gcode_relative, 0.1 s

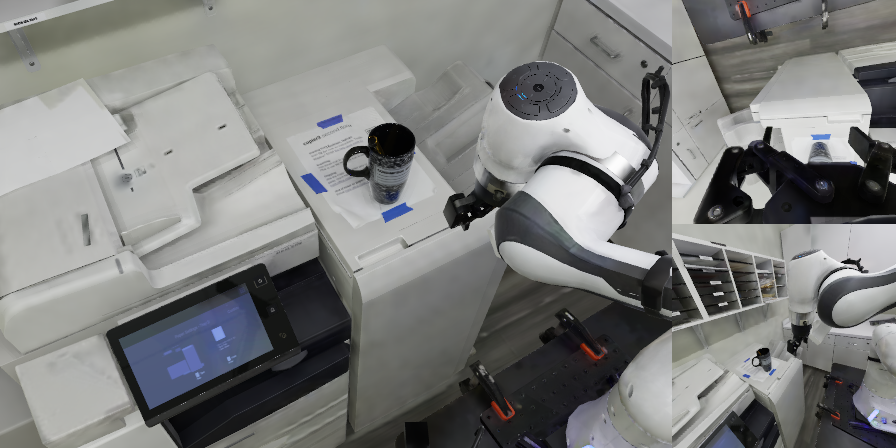R 322 53 231, 16 -24 -96, 24 95 -20, 89. Camera -8 529 955, 49 -30 -82, -53 -85 0

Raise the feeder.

G91 G1 X23.2 Y24.6 Z0.0 A2.7 B-1.8 C2.1 S88.6
